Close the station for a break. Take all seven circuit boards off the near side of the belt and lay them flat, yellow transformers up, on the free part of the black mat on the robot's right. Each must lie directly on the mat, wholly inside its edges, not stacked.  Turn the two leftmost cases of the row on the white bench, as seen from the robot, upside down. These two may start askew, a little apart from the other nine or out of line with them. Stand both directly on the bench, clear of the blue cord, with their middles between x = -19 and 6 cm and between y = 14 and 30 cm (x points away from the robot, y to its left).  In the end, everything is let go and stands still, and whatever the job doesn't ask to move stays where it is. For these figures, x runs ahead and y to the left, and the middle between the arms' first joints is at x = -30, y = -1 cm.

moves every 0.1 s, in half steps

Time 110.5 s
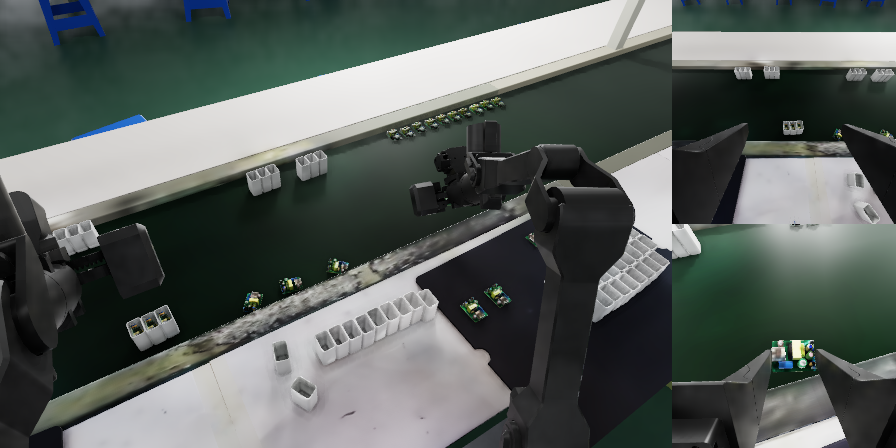C546 R562657417488576564598499519039 L429592317463564567588501547086

R692514416500558500500
R657512413502552501500
R620512419503542499500
R587508435501532498500
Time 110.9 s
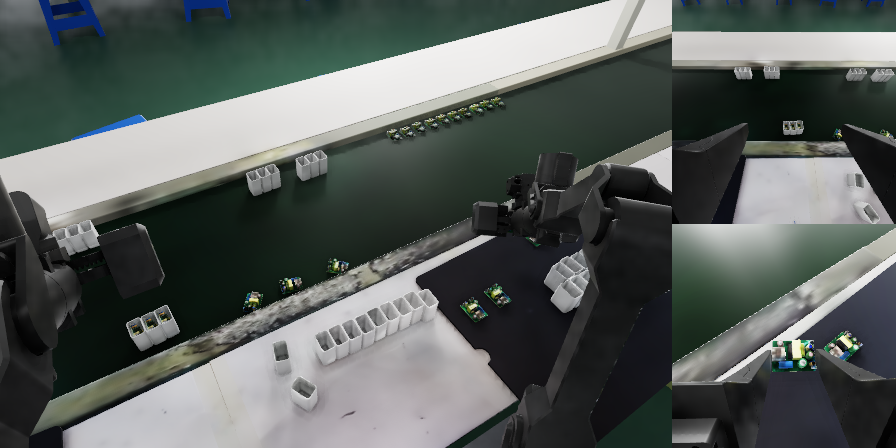C546 R591659401510575565599499486039 L429592317463564567588501547086

R551506459500518500500
R519500485500508500500
hold
hold
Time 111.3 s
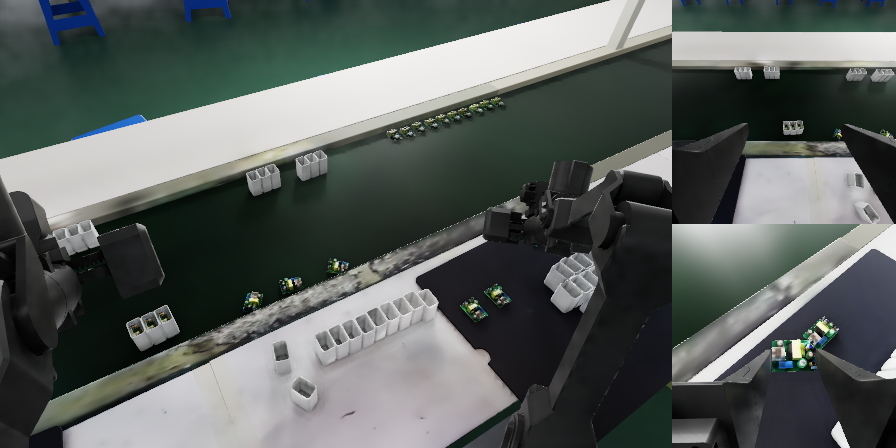C546 R595660397514575564598499480039 L429592317463564567588501547086

hold
hold
R500512500
R500524500
R498532499
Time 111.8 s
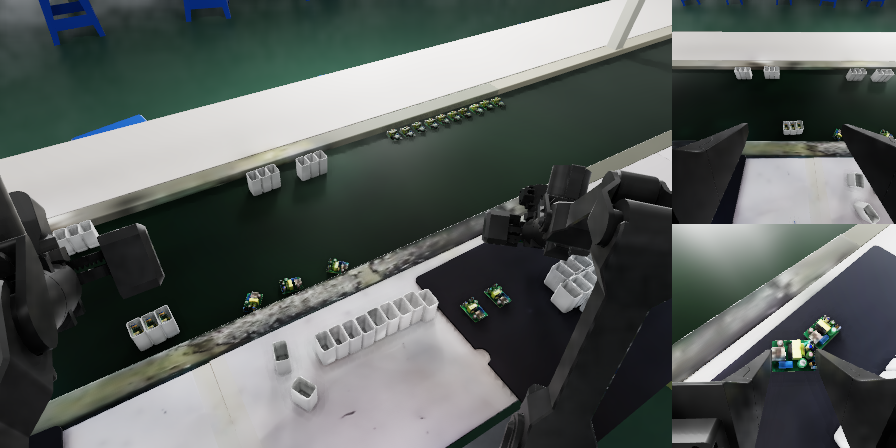C546 R595662397514575565598499480039 L429592317463564567588501547086

R498530499
R500530500
R500528500
R498522499
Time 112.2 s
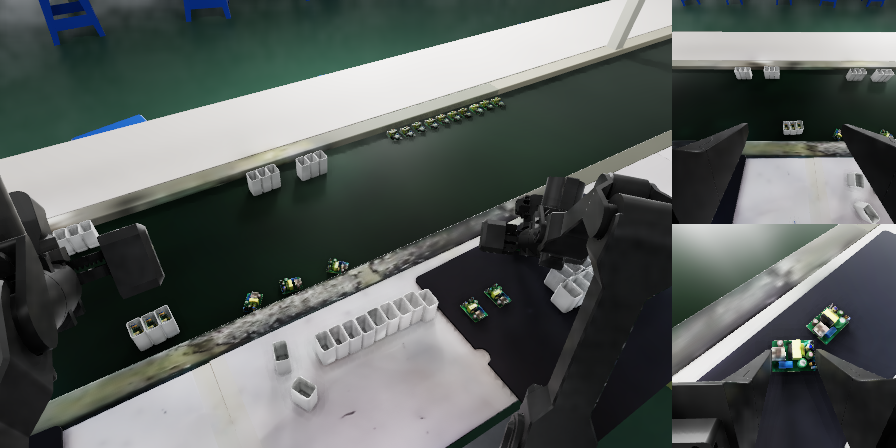C546 R595668397514575565598499480039 L429592317463564567588501547086

R500514500
R500510500
R500506500
R500502500500500500518
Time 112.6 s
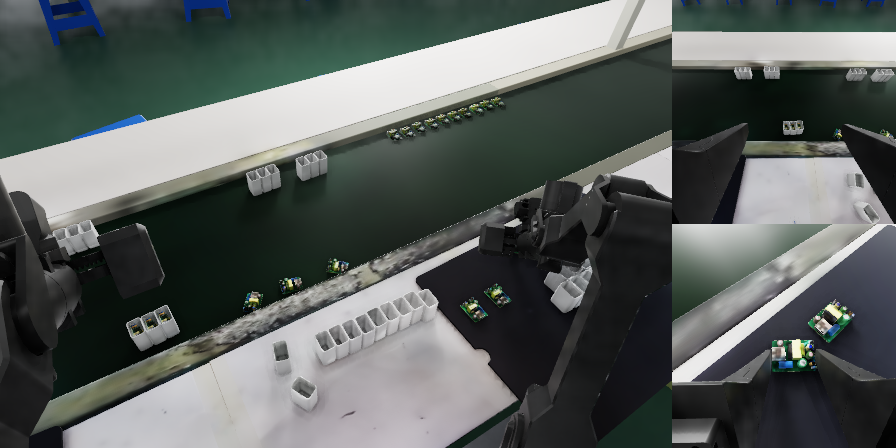C546 R595669397514575565598499480042 L429592317463564567588501547086

R500498500500500500518
R500480500500500500511
R500464500
R483450498
